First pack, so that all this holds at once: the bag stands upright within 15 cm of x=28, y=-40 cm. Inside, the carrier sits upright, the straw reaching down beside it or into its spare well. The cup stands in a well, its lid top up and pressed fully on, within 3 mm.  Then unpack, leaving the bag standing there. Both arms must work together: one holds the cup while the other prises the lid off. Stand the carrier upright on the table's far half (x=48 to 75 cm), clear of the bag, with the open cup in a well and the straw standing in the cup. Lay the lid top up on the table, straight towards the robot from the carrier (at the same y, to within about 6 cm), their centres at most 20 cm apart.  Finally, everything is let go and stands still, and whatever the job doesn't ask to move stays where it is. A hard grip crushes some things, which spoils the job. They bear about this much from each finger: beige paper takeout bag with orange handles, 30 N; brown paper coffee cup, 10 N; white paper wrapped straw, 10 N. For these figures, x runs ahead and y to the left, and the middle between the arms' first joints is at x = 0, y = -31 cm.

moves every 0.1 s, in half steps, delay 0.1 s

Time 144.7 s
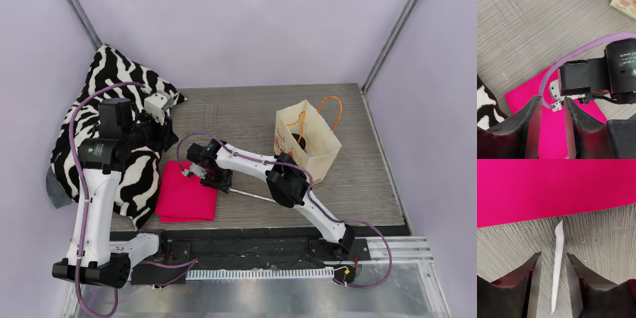C560 R481734349495600500523501597025 L449657359549556567581499442023

R556396493505518514500
R558400496508522517500
R560414495509526516500
R560422492509526516500
R553426496513526518500
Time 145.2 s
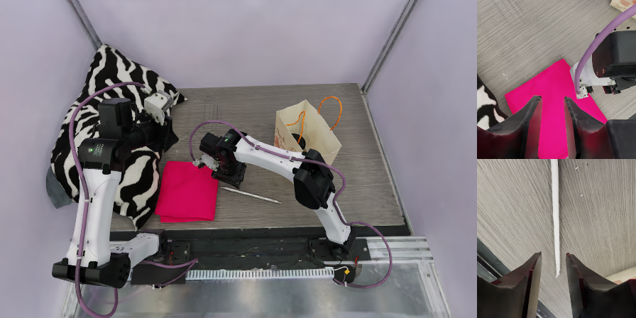C560 R494717347491600503531500595025 L449657359549556567581499442023

R551426500515526519500
R550424501516526521500
R551422505517526522500
R551424505517526522500
R551424505517526522500 L530500497
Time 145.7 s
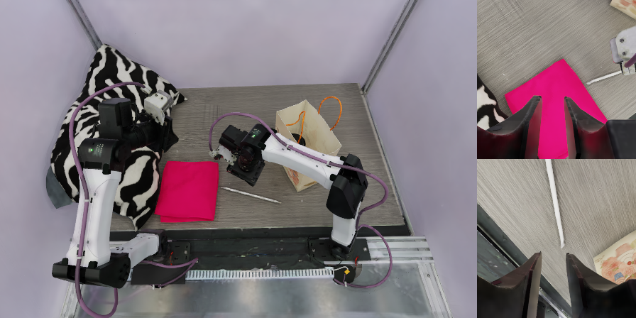C560 R506703344483598510543498590025 L449657359549556567581499442023

R551426503514524522500 L560500495
R552428501514524522500 L582502493500502500500
R555428499513522520500 L589502495
R558428496512522519500 L581504503500492497500
R560428495510522518500 L579506510497488497500
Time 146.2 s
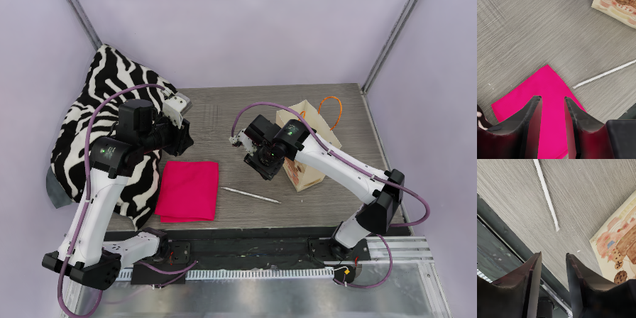C560 R516688343472593522554497584025 L463657355553556564577500436023

R561432496508522517500 L580504511497488497500
R561432496508522517500 L582500510500488497500
R560430497509522519500 L583490506502488496500
R559428500510522520500 L583476503506488492500
R561424505512524522500 L585470504508488490500
